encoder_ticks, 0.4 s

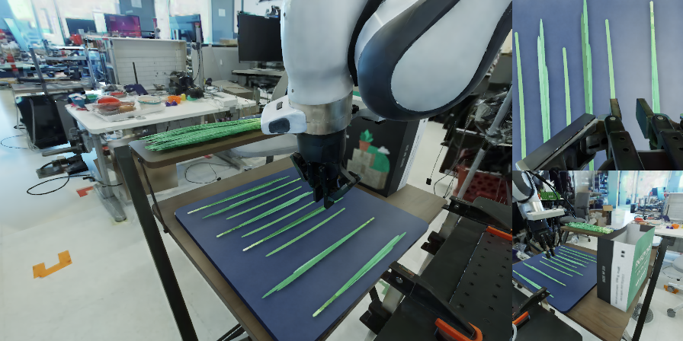R joints 17 31 -5 -125 -31 149 -47, 523 71 94, 1 -32 -95, -100 2 -2, 23. Camera 290 437 361, 68 -57 -46, -62 -78 4
2246,2401,1986,625,1690,3744,1508,23

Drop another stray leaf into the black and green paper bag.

2277,2490,1965,686,1655,3740,1533,23
